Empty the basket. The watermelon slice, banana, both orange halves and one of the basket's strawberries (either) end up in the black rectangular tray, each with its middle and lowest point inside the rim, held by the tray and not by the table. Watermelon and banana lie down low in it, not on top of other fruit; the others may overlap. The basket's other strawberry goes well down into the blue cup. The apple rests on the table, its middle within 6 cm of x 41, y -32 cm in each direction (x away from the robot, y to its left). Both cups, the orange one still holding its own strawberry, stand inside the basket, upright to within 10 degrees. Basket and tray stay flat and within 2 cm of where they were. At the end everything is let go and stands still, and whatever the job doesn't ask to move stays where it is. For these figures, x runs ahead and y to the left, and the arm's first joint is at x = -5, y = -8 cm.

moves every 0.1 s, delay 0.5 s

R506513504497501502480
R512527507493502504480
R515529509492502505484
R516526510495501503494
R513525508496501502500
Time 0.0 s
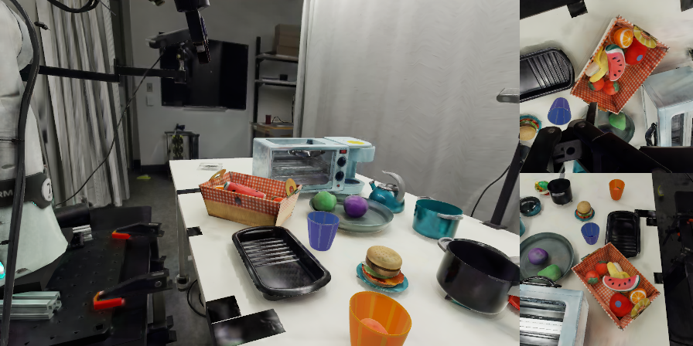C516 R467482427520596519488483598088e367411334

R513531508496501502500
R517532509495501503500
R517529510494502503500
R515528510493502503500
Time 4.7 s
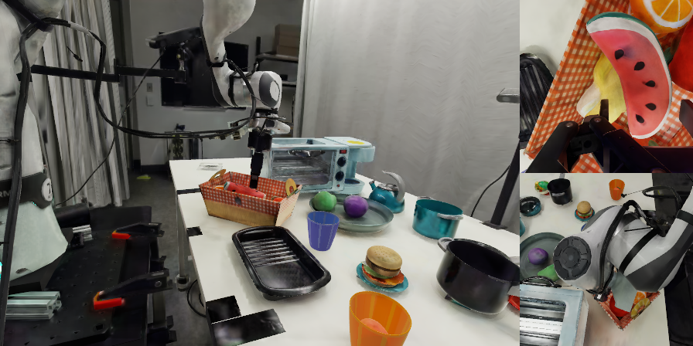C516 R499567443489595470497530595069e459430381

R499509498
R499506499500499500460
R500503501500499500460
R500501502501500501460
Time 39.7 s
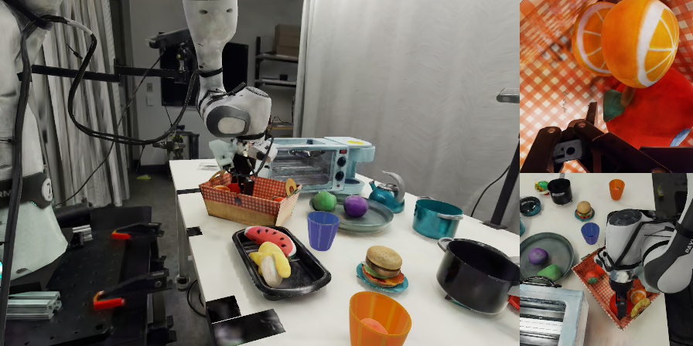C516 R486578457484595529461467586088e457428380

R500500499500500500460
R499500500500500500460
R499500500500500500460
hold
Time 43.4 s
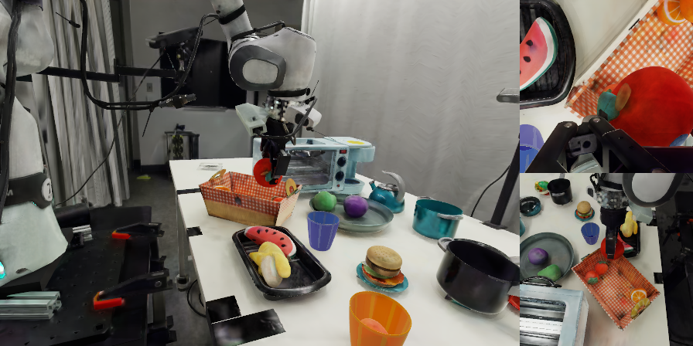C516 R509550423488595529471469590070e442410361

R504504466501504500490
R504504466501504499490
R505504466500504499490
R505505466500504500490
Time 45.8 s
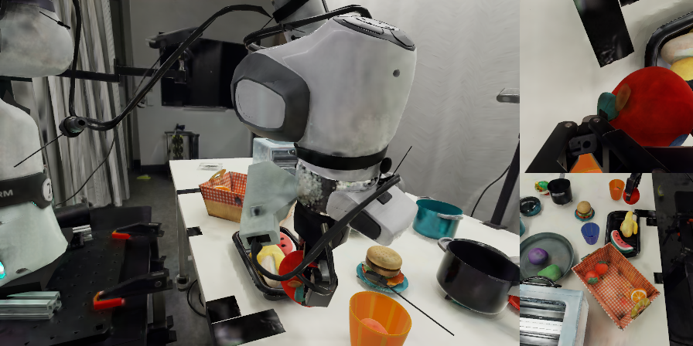C516 R522570340498595532503468595070e453416337

R501510501
R501509500
R501507500
R501505500
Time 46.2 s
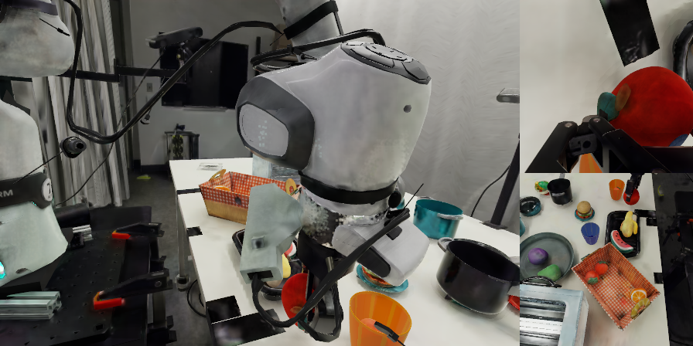C516 R523575335498595532504468595070e458420334

R501505500
R501505500
R501505500
R501503501500501499519
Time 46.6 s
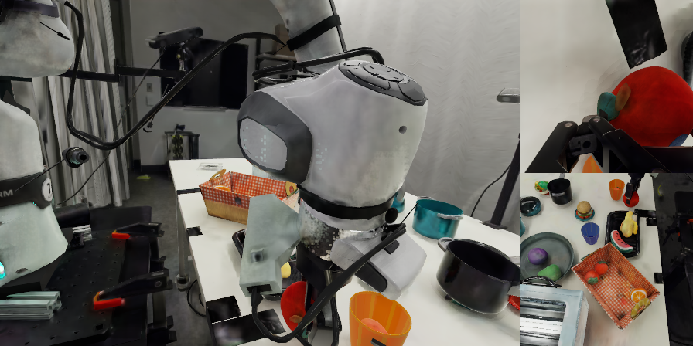C516 R523579335498595532504468595070e460422334

R501500501500501499519
R500500501500500499519
R499500501501500500511
hold
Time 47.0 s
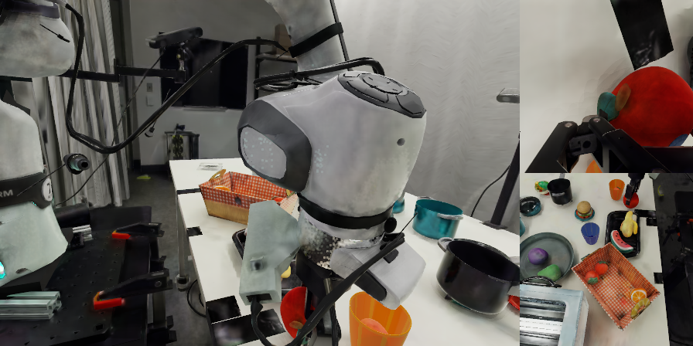C516 R523581335498595532504468595070e461423333

hold
hold
hold
hold
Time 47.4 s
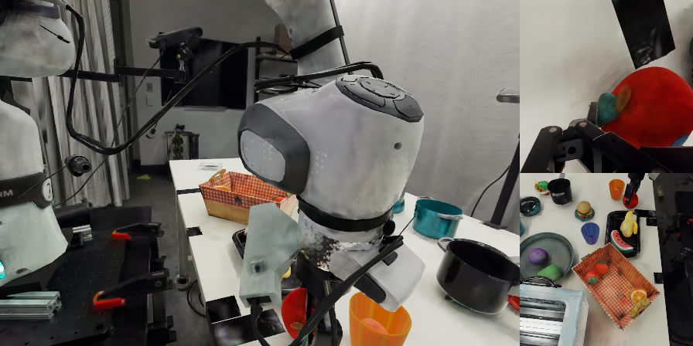C516 R523581335499595532504468595087e462424333

hold
R500485496
R500471493
R494464504498501502500
R487469518496501503500
R484481531494501504500
R486483531494501504500
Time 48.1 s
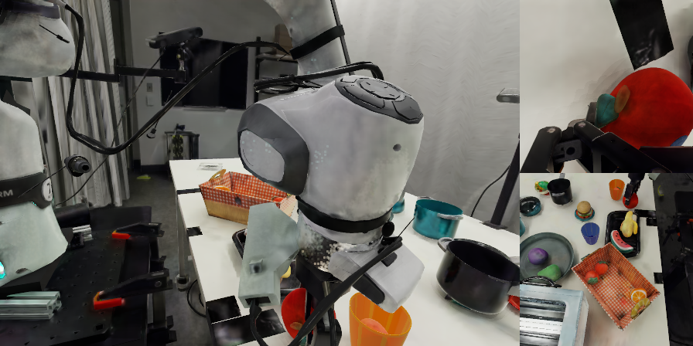C516 R523581335499595532505468594088e461423333

R487484526495501504500
R487485526495501503500
R486486529495502503500
R485487530494502504500
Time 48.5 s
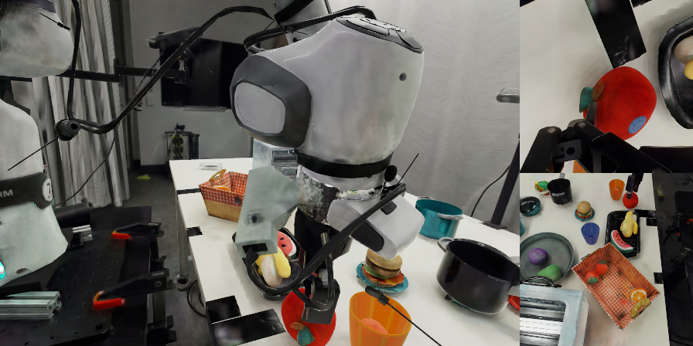C516 R521569339497595530506470595088e453415337

R486489530494501504478
R486491530494501503478
R487492530495502503482
R486494531495502503492
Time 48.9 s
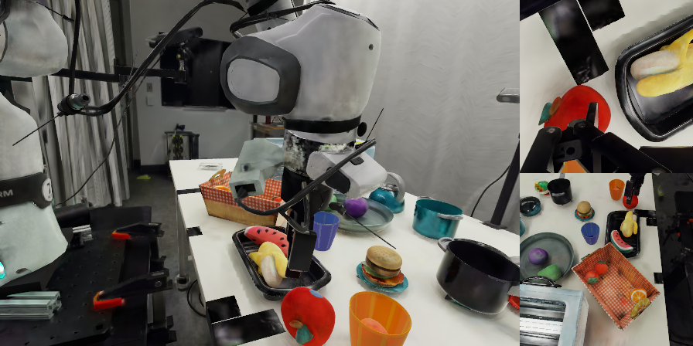C516 R516563351493597524509477597088e446410345

R487496531495501503500
R486497531494501503500
R486498532494502503500
R487497532494502502500
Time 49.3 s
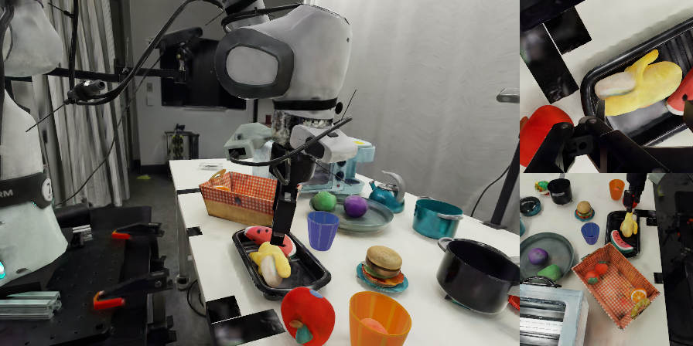C516 R511559364489598517511485598070e440408350

R488498532495501502500
R487498532495501503500
R488498532494502503500
R489499532494502503500
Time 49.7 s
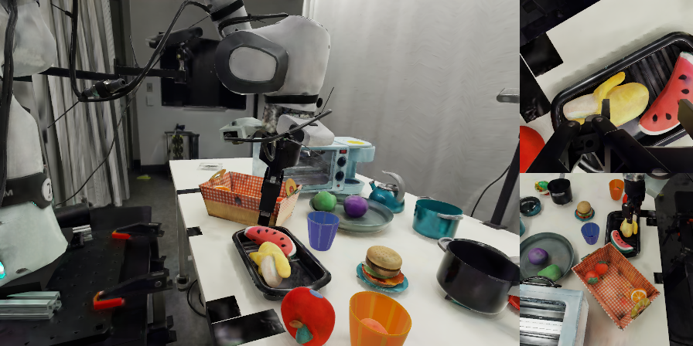C516 R505558378485598510514492599066e438407354

R488499532494501503500
R488499532495501503500
R489499532494502503500
R488499532494502503500
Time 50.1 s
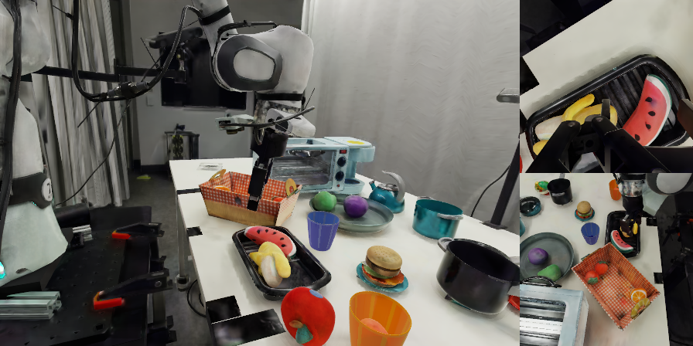C516 R500557392482598504516499599066e437407358

R489499532494501503500
R489498532495501502500
R489499532494502502500
R489500532494502502500
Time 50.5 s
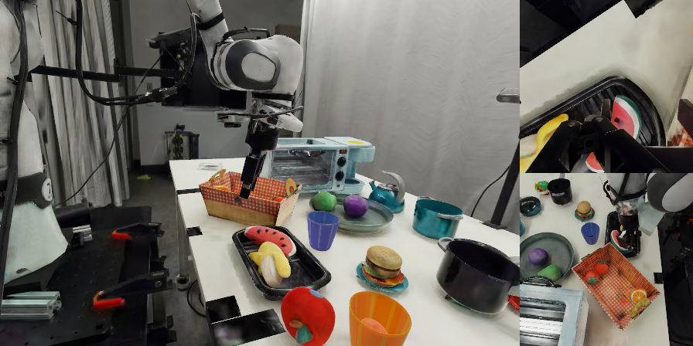C516 R495556406477597497517507598066e438409363

R490500533494501503500
R490500532495501502500
R490499531494501502500
R491500528495501501500
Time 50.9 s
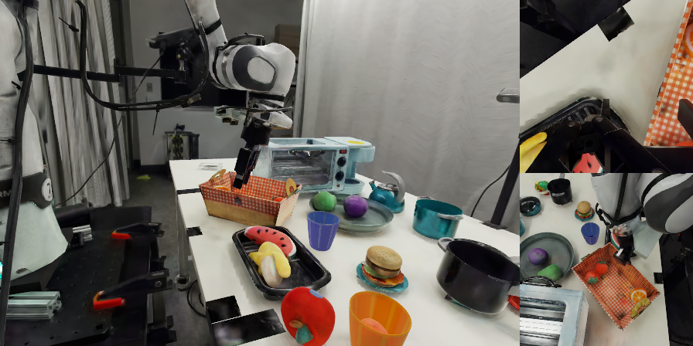C516 R490556419473596491519514597066e441411368

R495500520496501501500
R497500514497501501500
R497499511497501501500
R496499514
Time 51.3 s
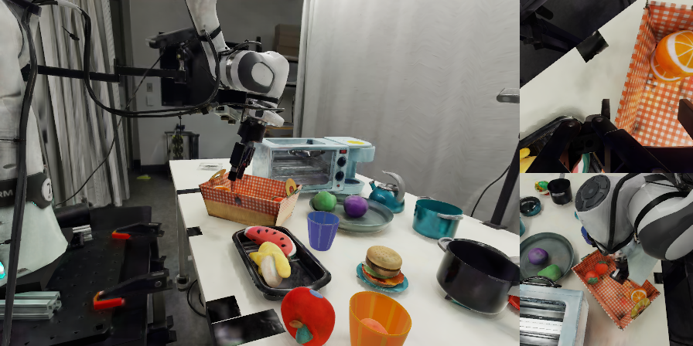C516 R485556433470594485520522596066e444415375

R497500511497500500500
R498501507
R499500506
R499500506498501500500
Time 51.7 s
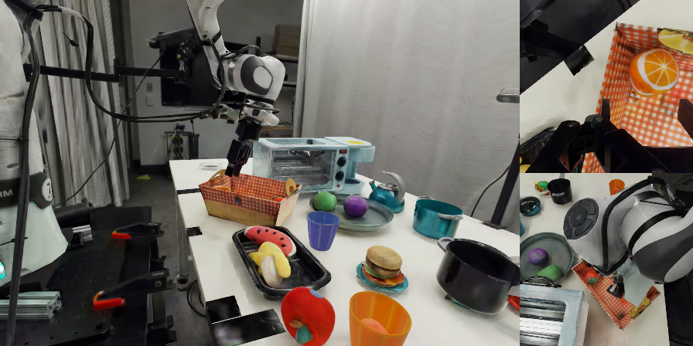C516 R482556441468593481521526594066e446419380

R498500506
R499500507
R499500505
hold
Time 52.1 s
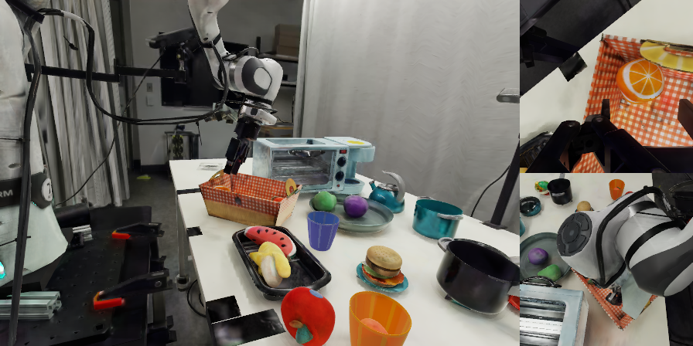C516 R481556446467592479520528594066e447421382

hold
hold
hold
hold
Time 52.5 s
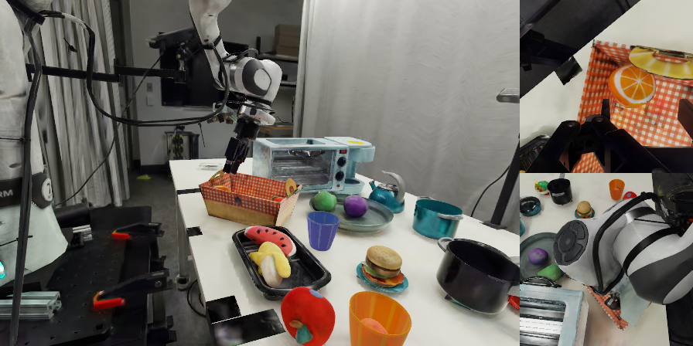C516 R480556449467592478521530593066e448422384

hold
hold
R497510496495502499500
R495520493491504498500
R493526494493502498500
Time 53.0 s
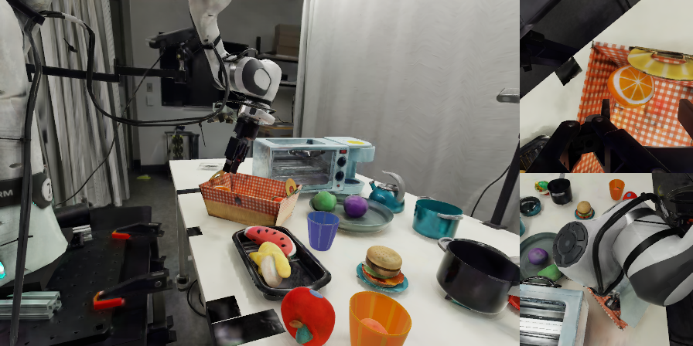C516 R480556449467592478521530593066e448423384

R495521496497501498500
R497513494
R497509495
R497509497
R498508498
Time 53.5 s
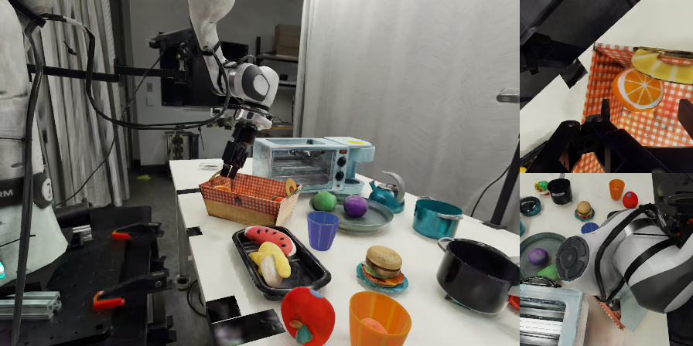C516 R478561447467590472524537590066e449425386

R498508497
R498507497
R498506498
R498505498
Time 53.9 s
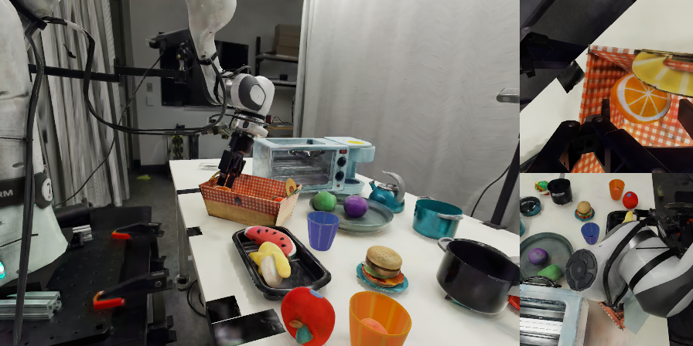C516 R476567445468590470526538589066e449427389

R498506498
R499505498499500500460
R500503499499500500460
R501500500500500500460
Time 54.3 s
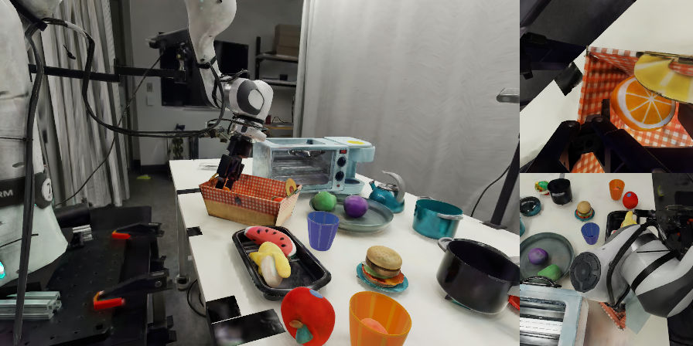C516 R475569444468590470526538589066e450428389

R500499500500500500460
R500499500500500500460
R500499500500500500460
R503487498
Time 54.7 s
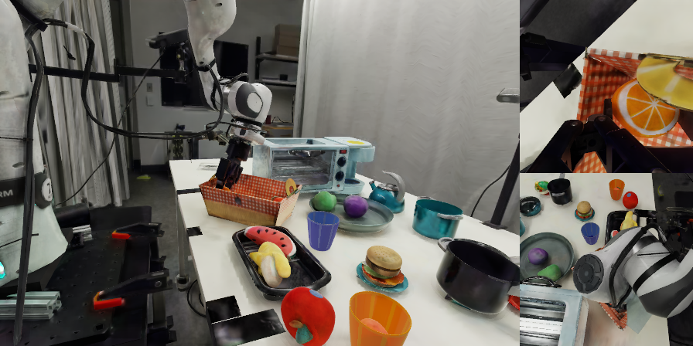C516 R475571444468590470525539589058e450428390

R506475497
R510458495
R511451494
R508463494
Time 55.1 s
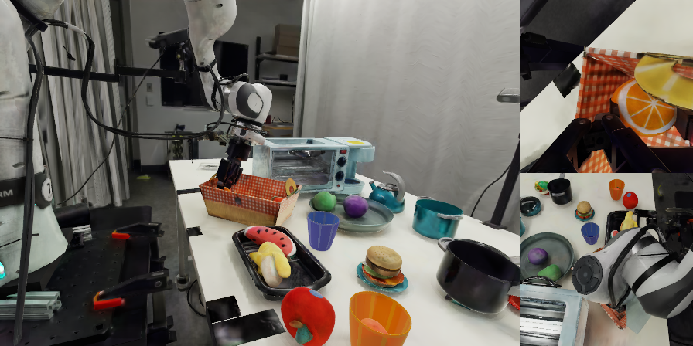C516 R475571444468590470525539589052e450428389

R505477497
R501495499
hold
hold
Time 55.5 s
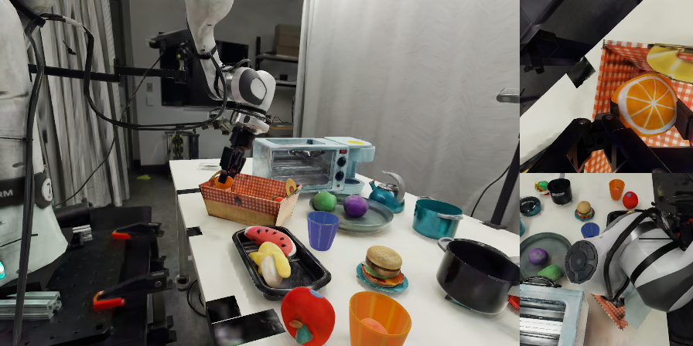C516 R478560442469590470526539588052e447424386

hold
hold
R507500488501498500490
R514500474501496500490
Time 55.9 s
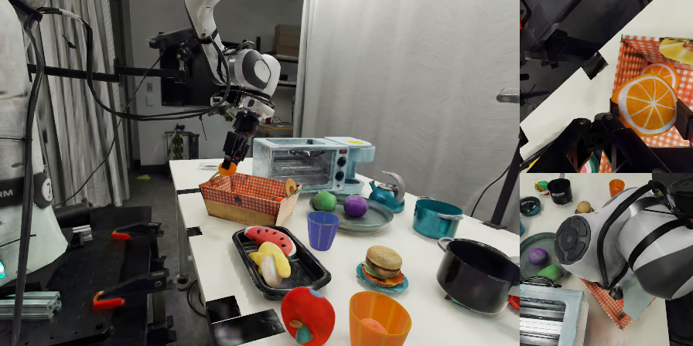C516 R480551441468590470526539588052e445419382

R518500467500496499490
R517500469500496499490
R516501471500495499490
R518501468500495499490
R519501467501495499490
R517502469501495499490
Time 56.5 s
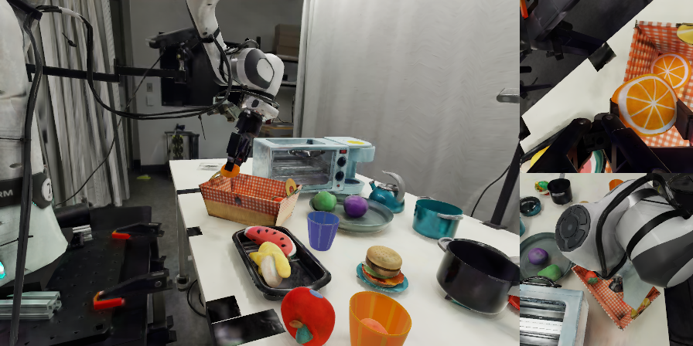C516 R483551434469590469522538590052e445418380

R517503469500495499490
R518505469500495500490
R519506470500495500490
R518507470500495499490
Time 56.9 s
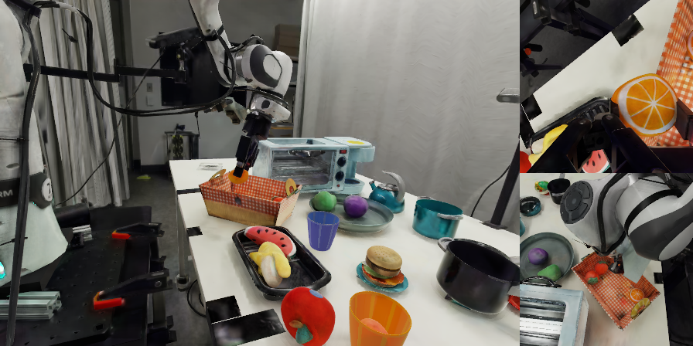C516 R490551422471590467517538591052e444416376

R518510470500495499490
R518512471500495499490
R519512471500495500490
R520514472500495500490
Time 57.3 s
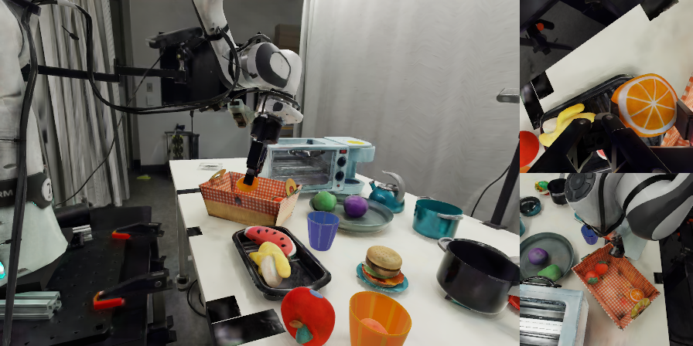C516 R497552409474590466510538592052e445415372

R520513473500495500490
R520514473500494499490
R521513473500495499490
R521513473500495499490
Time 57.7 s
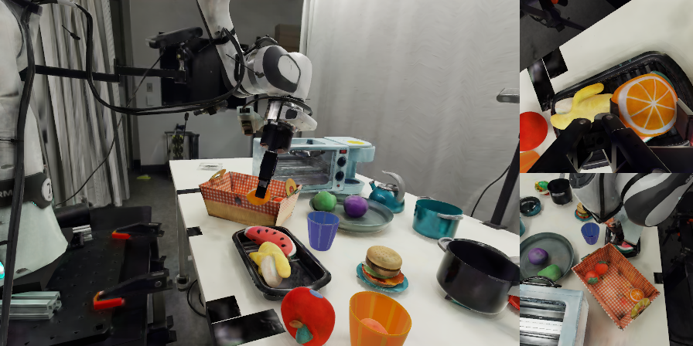C516 R504556396477590464504538592052e447415370

R521513473500495500490
R522514474499495500490
R522514475499495500490
R523513476500495500490
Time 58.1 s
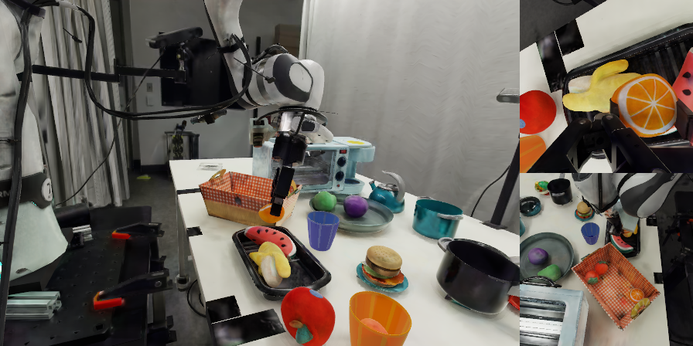C516 R512561385479590462497538593052e452417368

R514507485
R509511491
R506516495499498499490
R508520493
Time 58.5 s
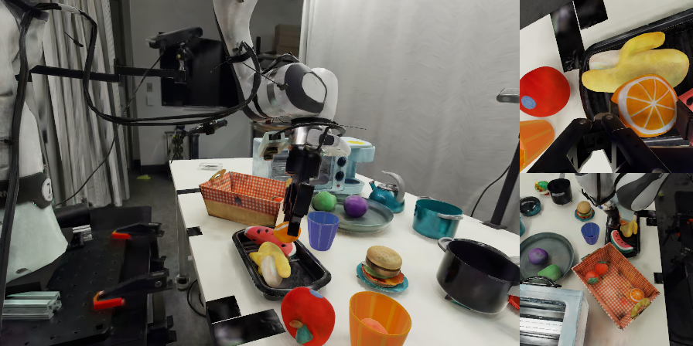C516 R520567373482590461491538592052e456420366

R508516492
R506509495500499500490
R505508496
R503509498
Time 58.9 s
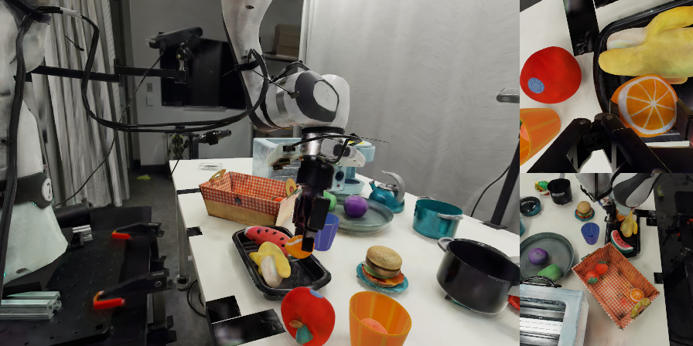C516 R525571367483590460487538592052e460424365

R502509499
R501507500
R502507500
R502507500
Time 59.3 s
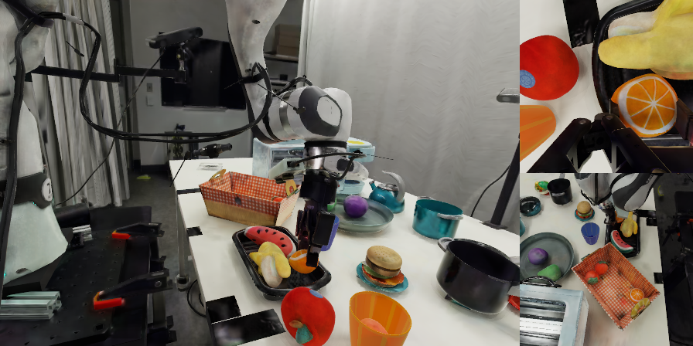C516 R527577365484590460486538591052e464427366

R502504500499499499519
R501502499499499499520
R501500500500500499520
R500500499500500500512
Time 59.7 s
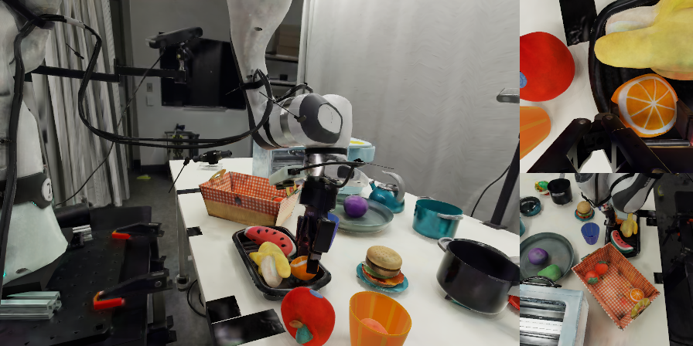C516 R527580365483590460486538591052e466429366

hold
hold
hold
hold
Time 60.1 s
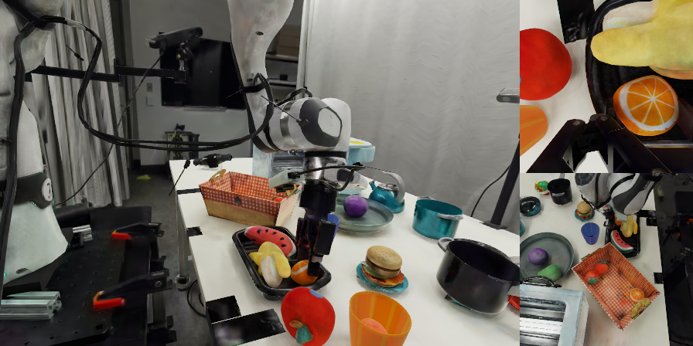C516 R528581365484590459485539591065e466430366

R502487507
R504474513
R497467522503499502500
R489471526505497505500
R483481526507496507500
R484483525507496507500
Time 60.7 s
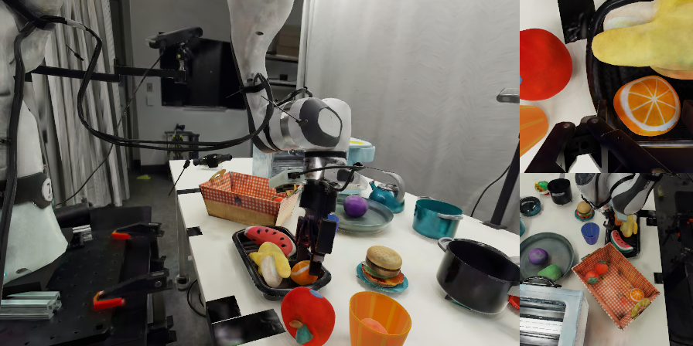C516 R528581365484590459485539591072e466430366

R483483525507496506500
R482483525507496506500
R481484527507496507500
R482485528508496507500
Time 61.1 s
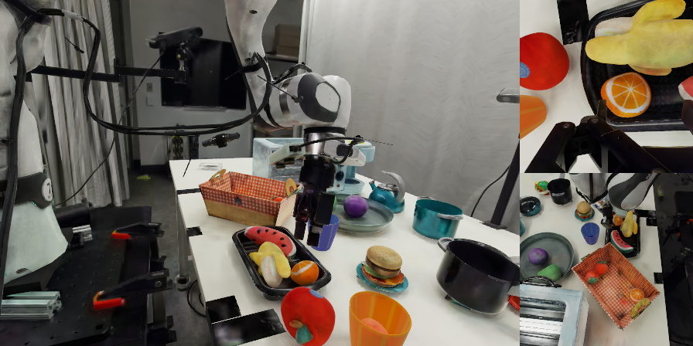C516 R526569374482591463481534592072e460424366

R484486527507496507500
R483488528508496506493
R482490529508495506493
R482491529508496505495
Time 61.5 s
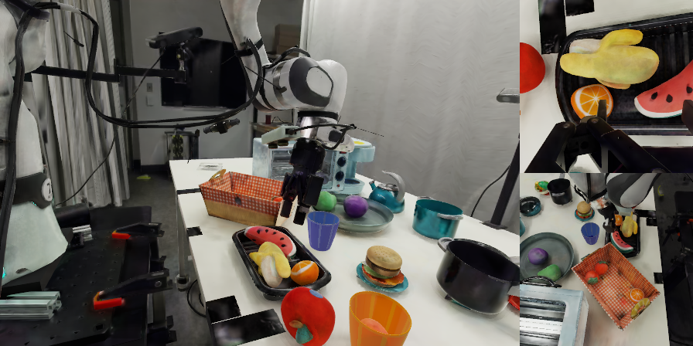C516 R519563385476593471472522594072e456420365

R481492529508496505500
R481494530509496505500
R482496529508496505500
R483496529508496504500
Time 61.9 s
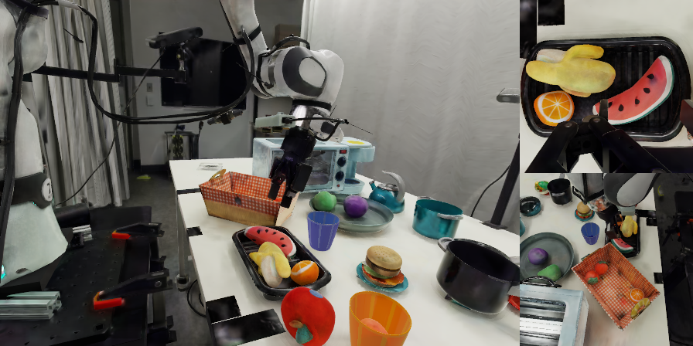C516 R513557396470593479465509593067e454418364

R482497531508496504500
R482498530508496505500
R483501530508496505500
R484504531509496505500
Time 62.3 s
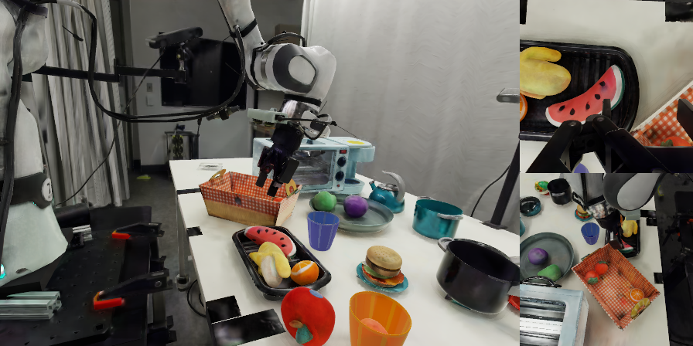C516 R505555409464593488459496591065e452417365

R485505531509496505500
R491504517505498503500
R494505514504498502500
R494506515505497502500
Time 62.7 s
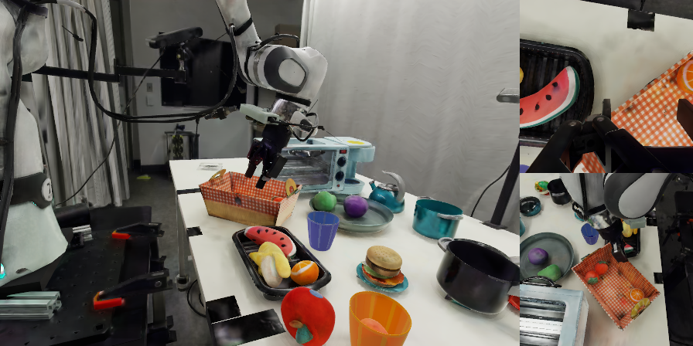C516 R498554421459591496454483587065e452417366

R491508519506497502500
R495506513504499501500
R497504508503499501500
R497504508503499501500
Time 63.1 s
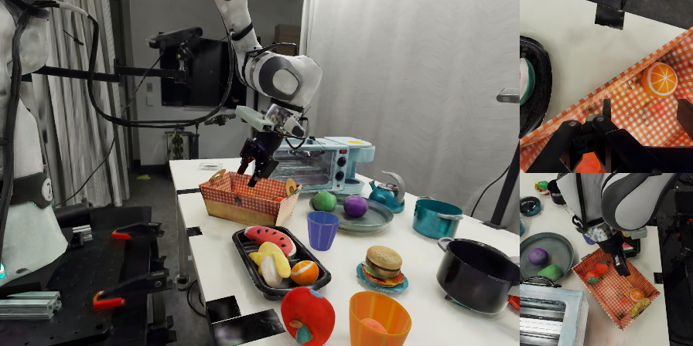C516 R493555431455589503451473583065e454419368

R497505508503499501500
R498505507503499501500
R498503507502499501500
R498504507502499501500
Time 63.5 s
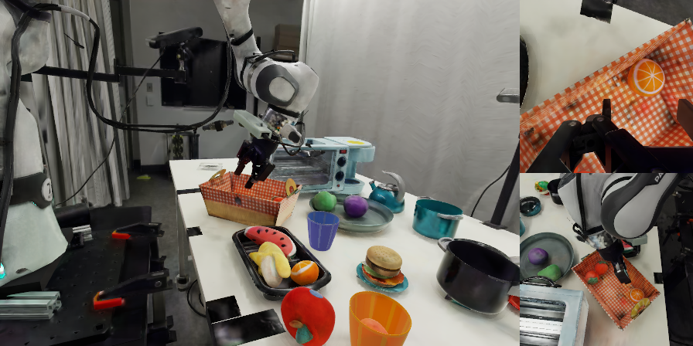C516 R490558436453588506449467579065e456421369

R498504507503499501500
R499502505
R500500502
hold
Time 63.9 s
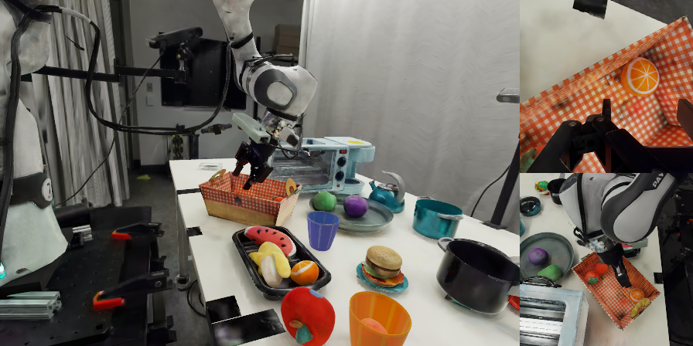C516 R489560439452587509448464577065e457422369

hold
R493512503499502503500
R486525506498504506500
R485530507498504507500
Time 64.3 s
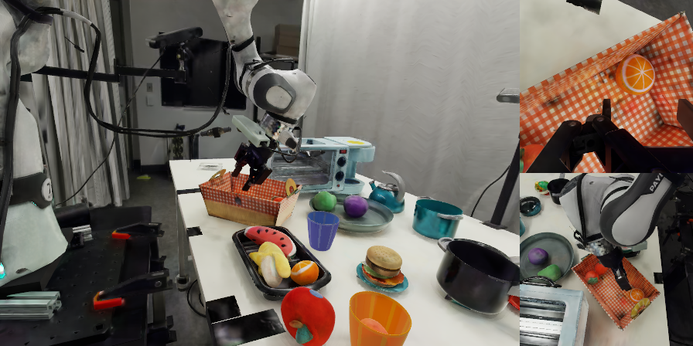C516 R488561441451587510447461576065e459424370

R490525507499503504500
R492515504
R491513503
R491513502
R495511502
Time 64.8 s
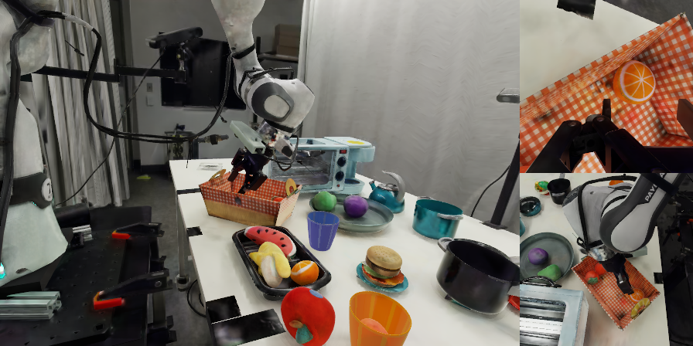C516 R484567442447584510452460578065e461427371

R497508501
R497507502
R496507501
R496507501
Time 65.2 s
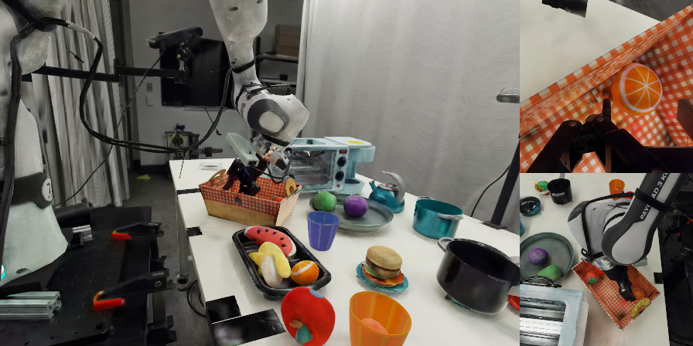C516 R480574443445583511454459579065e465432373

R496507501
R498504501
R500502501500500500460
R501501501500500500460
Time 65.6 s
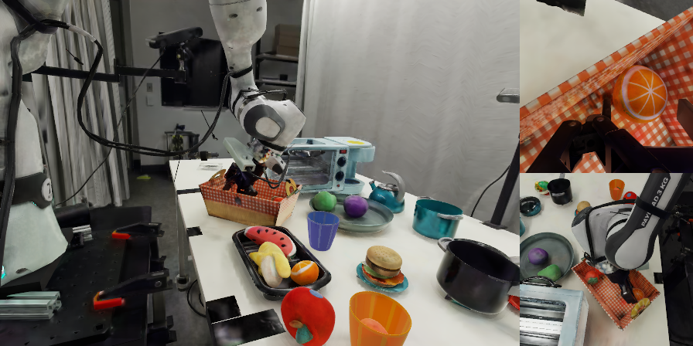C516 R478577444445583511454459579065e466433374

R500501501500500500460
R500501501500500500460
R500501500500500500460
R501501500500500500460
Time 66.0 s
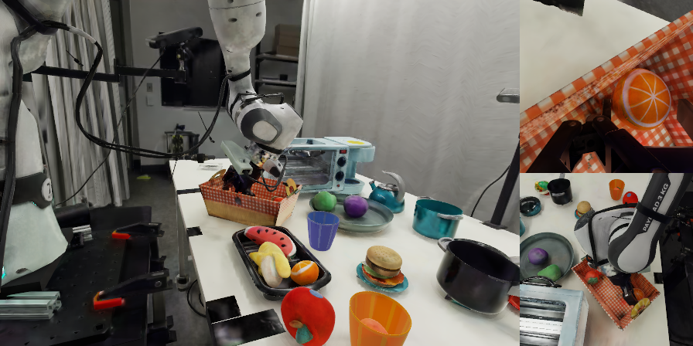C516 R476579444445583511454459579063e466434375

R500501501500500500460
hold
hold
hold
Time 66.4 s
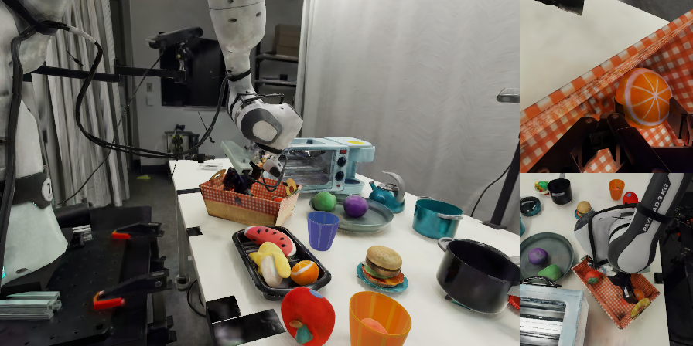C516 R476579444445583511454459579044e466434375

hold
R502488499
R503477498
R505458496
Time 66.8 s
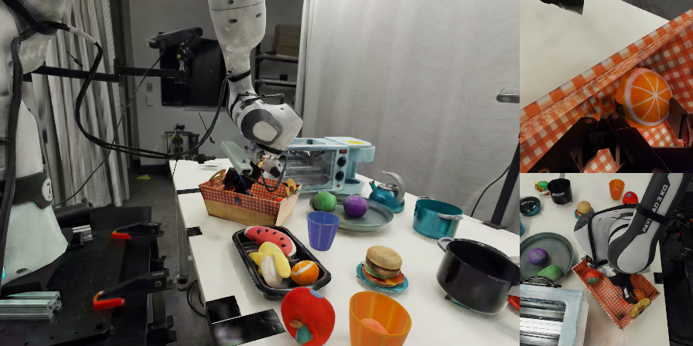C516 R477580444445583511454459579044e466434375

R504450495
R504447495
R504449495
R503464496
R501477497
R499493499
